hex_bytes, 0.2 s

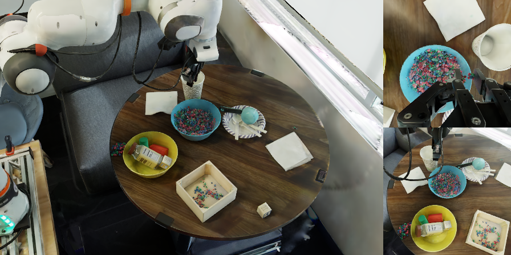R 1 836 912, -13 99 7, 49 0 87, 25. Camera 1010, 0 76 64, 100 0 0

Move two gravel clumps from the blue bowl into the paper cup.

8848F38417FF7F6800FFF
